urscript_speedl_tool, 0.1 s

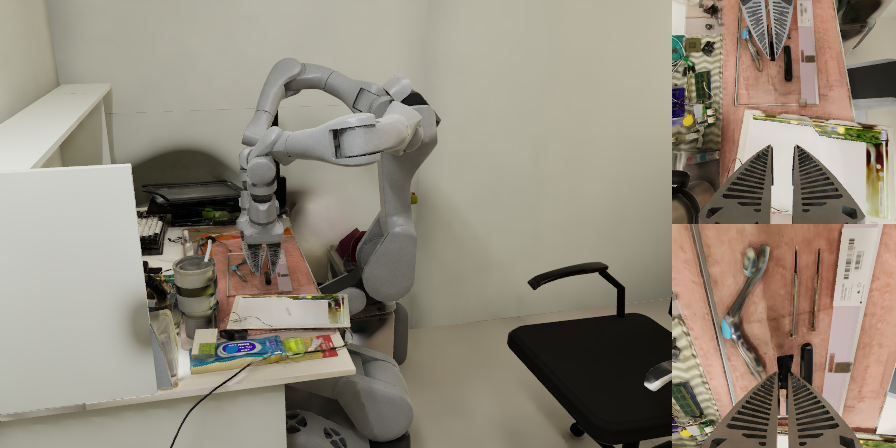R -249 768 1716, 4 96 -29, 99 0 14, 9. L -194 689 1514, -4 97 26, 99 0 14, 27. Base. Camera 805, 0 34 94, 100 0 0

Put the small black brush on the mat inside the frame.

speedl(in_tool([0.005, -0.005, 0.019, 0.00, 0.00, 0.00]), a=5) # right
rq_move(255) # right
speedl(in_tool([0.000, 0.000, 0.000, 0.00, 0.00, 0.00]), a=5) # left
rq_move(196) # left
set_base([0.000, 0.000, 0.00])
